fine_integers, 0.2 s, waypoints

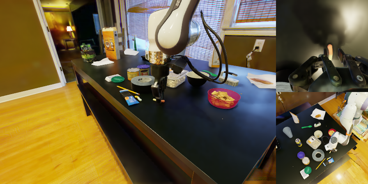R 532 116 20, -3 0 -100, -40 92 1, 33. Camera 170 510 324, 72 -54 -45, -62 -78 -6
53230,11602,1988,6362,-30444,-89,3257

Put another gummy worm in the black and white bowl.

53916,11822,1388,6548,-30750,-41,3229
